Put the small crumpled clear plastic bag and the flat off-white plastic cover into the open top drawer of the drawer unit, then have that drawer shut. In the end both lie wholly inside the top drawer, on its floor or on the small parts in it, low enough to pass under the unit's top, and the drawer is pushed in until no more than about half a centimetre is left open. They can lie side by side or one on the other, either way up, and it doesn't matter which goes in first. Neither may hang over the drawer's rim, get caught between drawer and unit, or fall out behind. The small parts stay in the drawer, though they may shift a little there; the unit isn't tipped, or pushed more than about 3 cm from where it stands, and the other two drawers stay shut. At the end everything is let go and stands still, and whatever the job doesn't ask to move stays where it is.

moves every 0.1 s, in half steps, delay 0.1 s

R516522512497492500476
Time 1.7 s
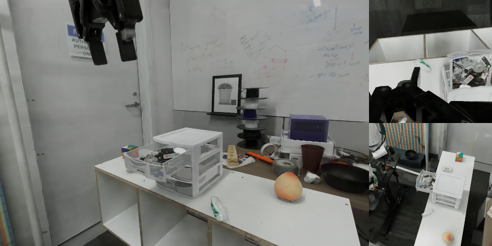C510 R472492325508598517426495567088e369425245

R531546525497484500476
R547566534494478501480
R544560532494480501489
R550562534494478501500
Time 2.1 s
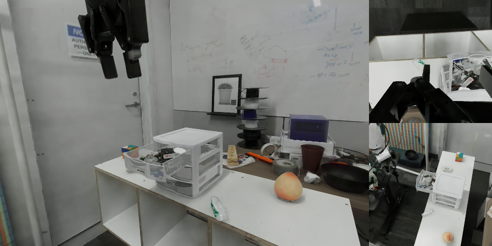C510 R476499328507599516421496562064e373423248

R554562538496476499500
R559564541496472499500
R551550535496476499500
R556552539494476501500
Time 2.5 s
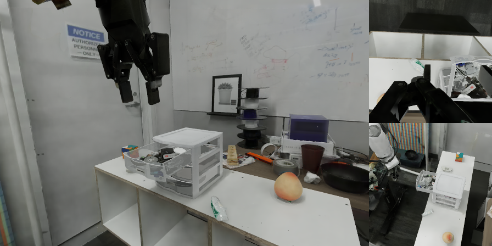C510 R481509332506599514415498553064e381421255

R561552543494476501500
R564560548496474502500
R556550542497478500500
R558554543496478502500
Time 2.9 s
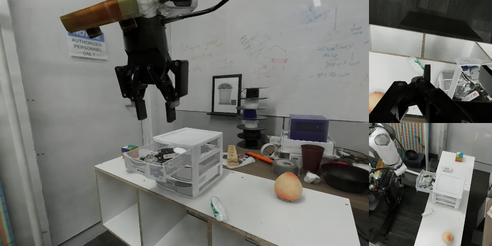C510 R487518337504599511410499543064e390419263

R561556546497476500500
R566562549497472500500
R558550543497478500500
R559556544496478502500
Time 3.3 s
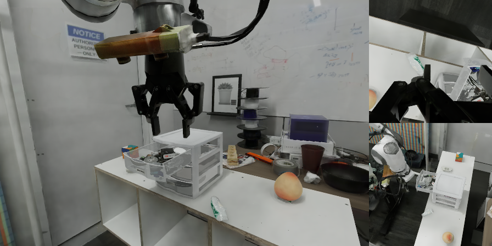C510 R493527341503600509406500533064e398420273

R561558546497476500500
R567564550497474500500
R558554543497478500500
R561558543496478499500
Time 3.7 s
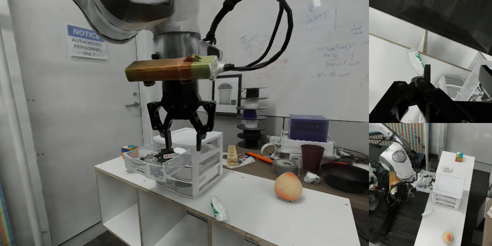C510 R499536346501600507403499523064e406422283

R562560547496476499500
R567566550496472499500
R558554546497478500500
R560560547497478500500
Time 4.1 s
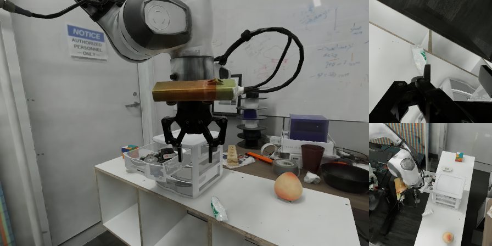C510 R506545350500600504401500512064e413426293

R560564550497476500500
R563568550498474499500
R558558543498478499500
R553556537500482500500
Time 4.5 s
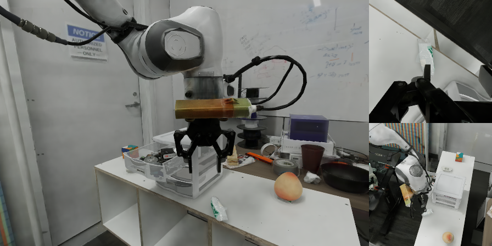C510 R511554355500600501400500501064e420432301

R546548532500486500500
R540542529502488501500
R537536527503490500500
R533530526503490500500
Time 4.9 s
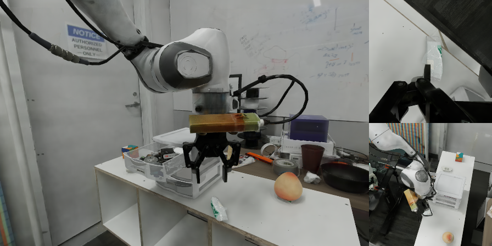C510 R515561358500600499400500495064e425437306

R530524524504492501500
R527520521504494501500
R525518520504494501500
R525516520504494501500
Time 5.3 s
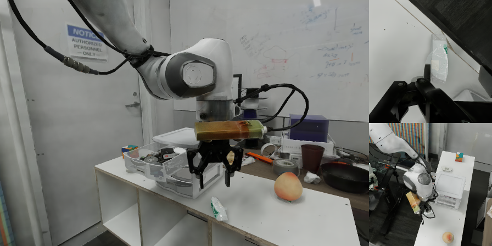C510 R517565359500600498400500492064e427440309

R524516521506494499500
R521512519506496499500
R518508516506496499500
R516504515
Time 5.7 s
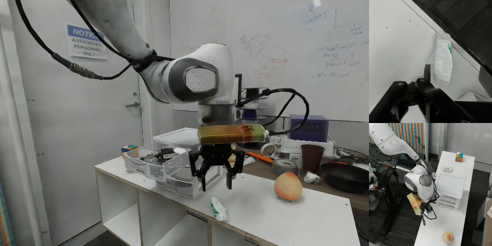C510 R518567360500600498400500491064e428441310

R514500514
R514500514
R514500514
R513500510
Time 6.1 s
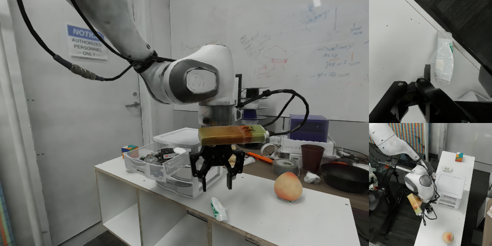C510 R519567361500600499401500490064e429442310

R511500506
R505502504
hold
hold
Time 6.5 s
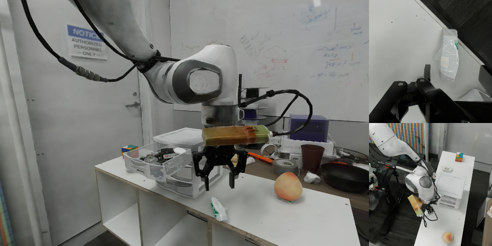C510 R520567362500600500401500490064e430442310

hold
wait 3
R500524500
R500544500500498500500
R500548500
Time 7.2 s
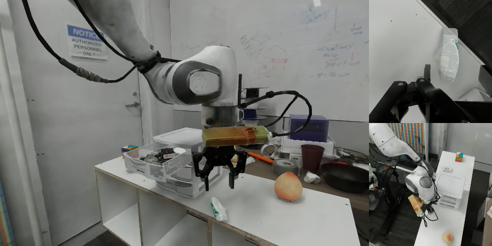C510 R520569362500600501401500489064e430443311

R500554497
R501550498
R501544498
R503530500
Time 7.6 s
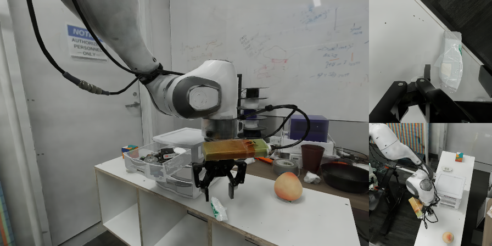C510 R520576362500600500401500489064e432446313

R502524501
R502520501
R503520502
R503520502
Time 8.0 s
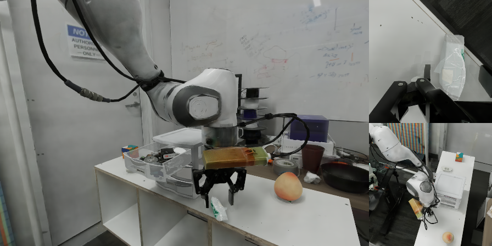C510 R520580362500600500401500489064e434448314

R503516502
R502516501
R502518501
R502514501
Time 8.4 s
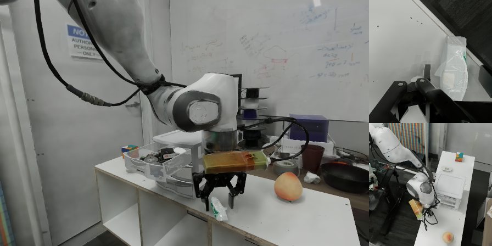C510 R520582362500600500401500489064e434449314

R502510501
R503504502
hold
hold
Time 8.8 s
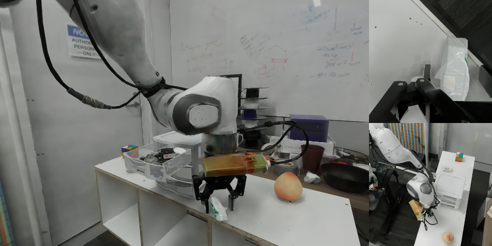C510 R520583362500600500401500489064e435450314

hold
hold
hold
hold
R498500499499498502460
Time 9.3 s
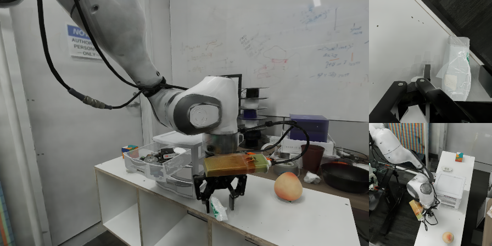C510 R520583362500600501401500488064e435450314

R498500499499498502460
R498500499499500502460
R498500499499500502460
R498500499499500502460
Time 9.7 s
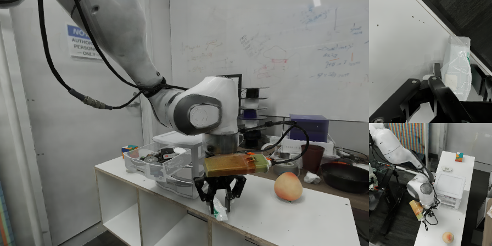C510 R520584362500600500401500488033e435450314

R498498499499500502467
R497500498499500502470
R497500498499500502470
R498500499500500500470
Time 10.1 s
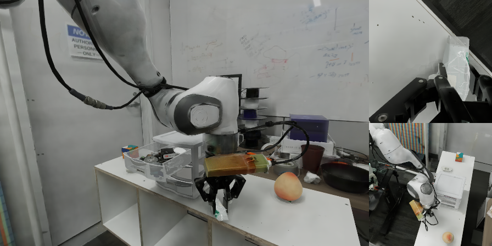C510 R520584362500600500401500488030e435450314

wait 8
R500462497
R500426497500504500490
R495384496500514500490
R493352492497526500490
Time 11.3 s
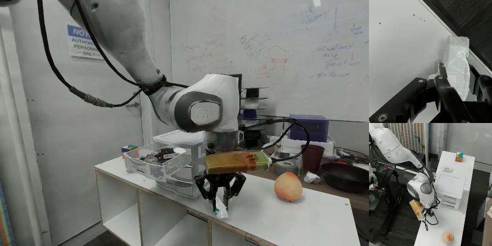C510 R521579363499600501401500489030e434448313

R486334489497536500490
R477332490496540499490
R466338491496540499490
R459346493496542499490
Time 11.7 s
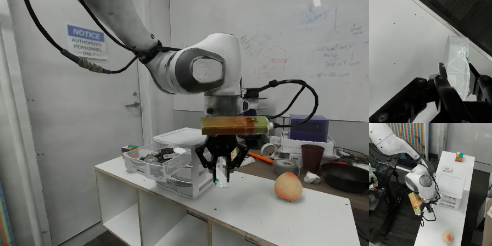C510 R521555363499600502400499506030e427439307

R445354495496542499490
R436360498496542499490
R413376503494542501490
R395390507494542501490
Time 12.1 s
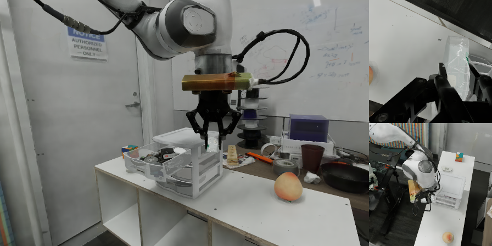C510 R514534365500600502403499525030e419431301

R387424508496540499490
R383454507496536499490
R388476503496532499490
R394506503496532499490
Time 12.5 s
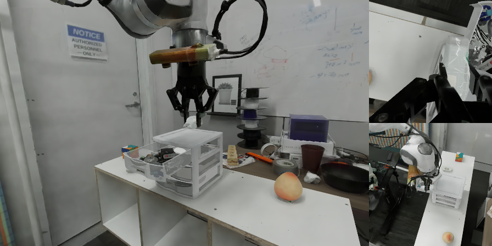C510 R500524370500600501409499541030e411426296

R401528506497530500490
R411540506498528499490
R438534504500522497490
R456536501499518494490
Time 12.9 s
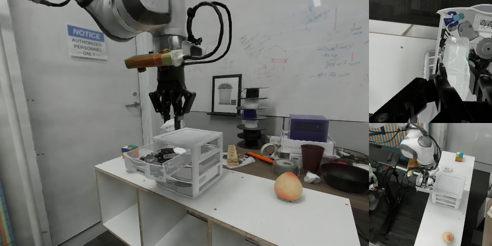C510 R488528373498600500415498552030e407424293

R471536498499514494490
R477536497499512494490
R480534497501510496490
R483532499501510496490
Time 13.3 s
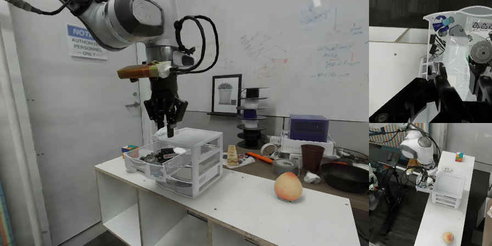C510 R484533373498600500418498557030e406424293

R487528500501508496490
R488526503501508496490
R488526503500508497490
R489526504500508497490
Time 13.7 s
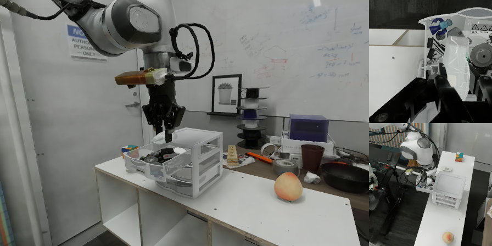C510 R483536373498600500419499558030e406424294

R489526504500508497490
R491520505501506496490
R492516504501506496490
R493512502
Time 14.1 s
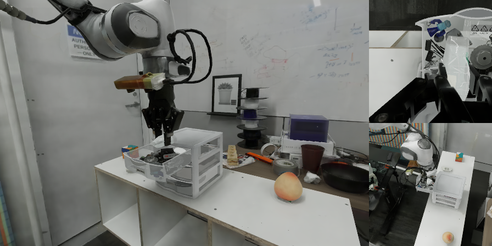C510 R483538374499600500420499560030e407424294

R494508501
R494508501
R494508501
R496506499
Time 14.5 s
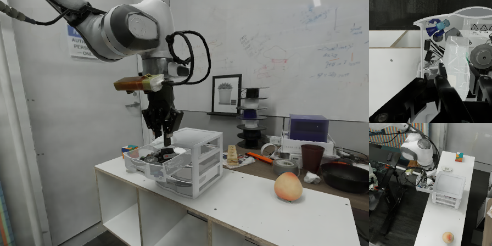C510 R482539374499600500420499561030e407424295

R497504498
R501500496
R502498494
R501496496
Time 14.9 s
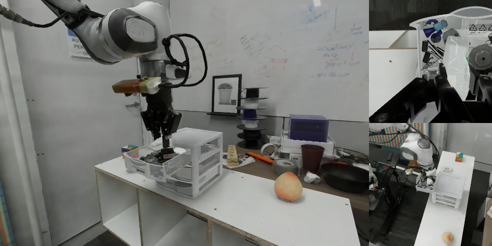C510 R482540374500600500421500561030e406424295

R500496497
R498496499
R497496500
R498496499
R498498499
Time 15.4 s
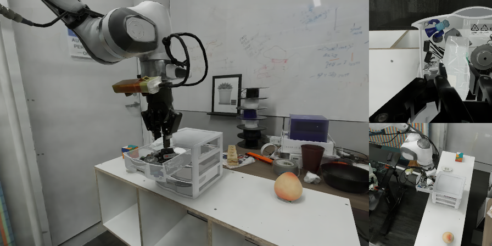C510 R482539374500600500421500561030e406424295

hold
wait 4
R500516500499498502490
R500530500
R500542500500496500490
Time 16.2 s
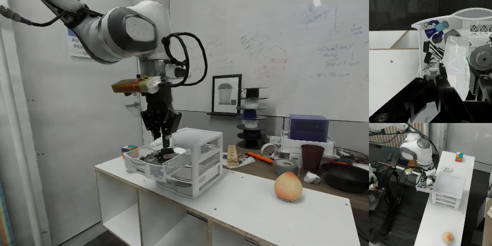C510 R481540373500600500421500561030e406424295

R503538502
R506540505
R507536508
R508534509
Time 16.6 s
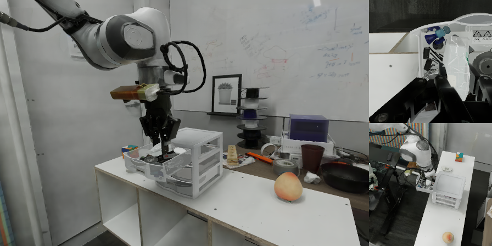C510 R481544372500600500421501561030e407425295

R507532511
R507528511
R507528511
R505528509
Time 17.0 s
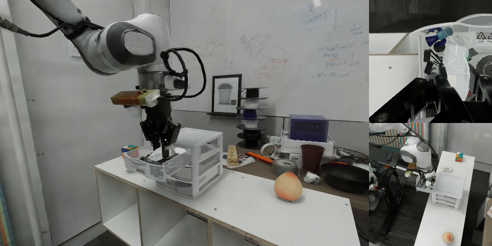C510 R481547372501600499421501561030e407425297

R504526511
R504520511
R506516512
R506512512
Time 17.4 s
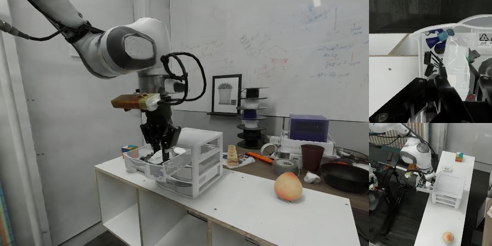C510 R481549372501600499421501561030e408426297

R506512512
R506512512
R504512511
R504508511
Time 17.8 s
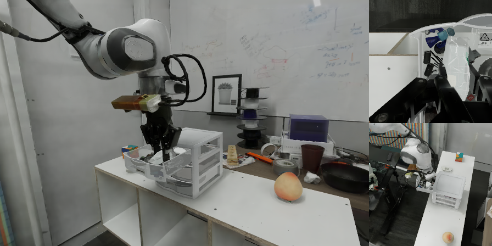C510 R481550373501600500420501560030e408426298

R504504508
R505498507
R505496504
R504496501
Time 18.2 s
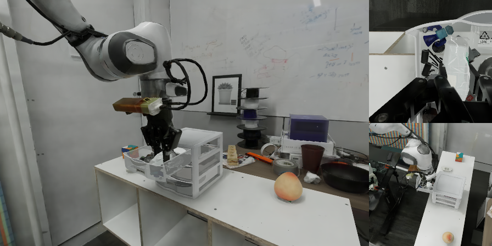C510 R482550374500600500420500560030e408426299

hold
hold
hold
hold
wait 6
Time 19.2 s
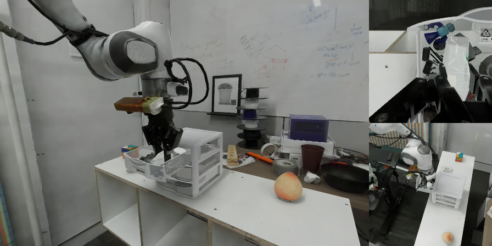C510 R482550374500600500420500560030e409426299

hold
hold
hold
R500498500500500500515
R500498500500500500515
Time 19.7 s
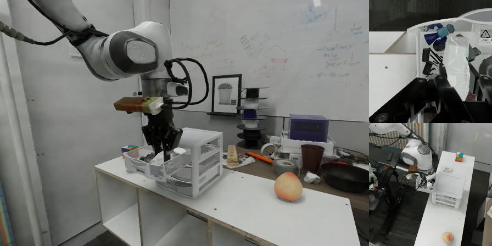C510 R482550374500600500420500560030e409426299

R500498500500500500515
R500498500500500500508
R495464506
R490430513
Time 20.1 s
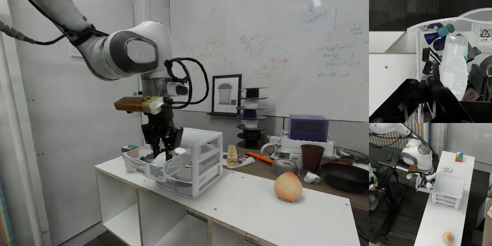C510 R482550374500600500420500560045e408426299

R471404540
R453388562
R441410575
R436438577
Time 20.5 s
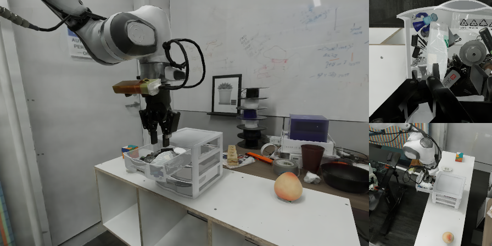C510 R477536382498600502419497559045e406425297

R441464575495502496500
R462484549495502496500
R468496551494502495500
R470506558495504493500
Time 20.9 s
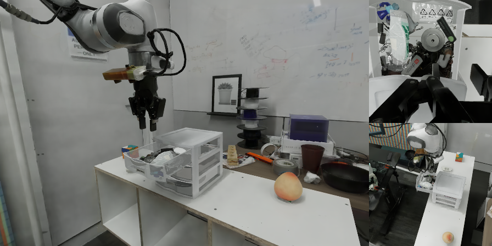C510 R468531392497600502419497558045e404425298

R463510570495504493500
R470510558495504493500
R469514562495502493500
R469516565495502493500
